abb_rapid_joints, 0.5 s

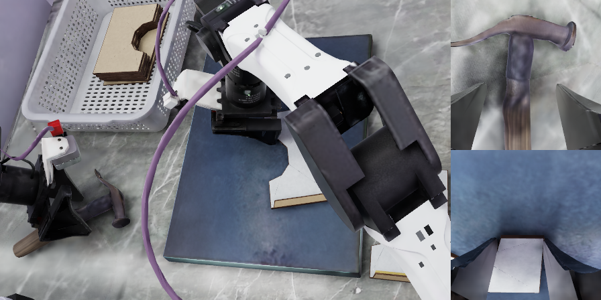R joints 38 138 123 -67 -15 -60, 371 11 40, -6 29 -95, 98 18 -1, 50. L joints 23 88 45 -50 36 74, 221 322 29, 19 -56 -81, -80 -57 20, 77. Camera -19 -189 717, 43 33 -84, 13 -95 -30
T_ROB_R: MoveAbsJ [38.2,138.4,122.7,-66.7,-15.4,-60.3], vmax, fine, tool0;
T_ROB_R: g_MoveTo 50.4;
T_ROB_L: MoveAbsJ [22.5,87.8,44.8,-50.4,35.8,74.2], vmax, fine, tool0;
T_ROB_L: g_MoveTo 76.5;

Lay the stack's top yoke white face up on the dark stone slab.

T_ROB_R: MoveAbsJ [38.2,138.4,123.1,-67.1,-15.3,-60.0], vmax, fine, tool0;
T_ROB_R: g_MoveTo 72.4;
T_ROB_L: MoveAbsJ [22.4,89.8,44.2,-48.5,35.8,75.1], vmax, fine, tool0;
T_ROB_L: g_MoveTo 21.8;
